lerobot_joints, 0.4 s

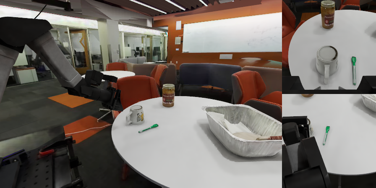R joints 30 118 58 31 17 7, 458 217 124, 87 17 -47, 21 -98 2, 36. Camera 204 -413 419, 50 81 -31, 84 -53 -3
{"j1.pos": 30.2, "j2.pos": 118.4, "j3.pos": 57.9, "j4.pos": 31.4, "j5.pos": 16.6, "j6.pos": 7.4, "grip.pos": 49}

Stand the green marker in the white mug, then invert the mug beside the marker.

{"j1.pos": 30.7, "j2.pos": 115.7, "j3.pos": 58.2, "j4.pos": 27.2, "j5.pos": 16.3, "j6.pos": 8.9, "grip.pos": 49}
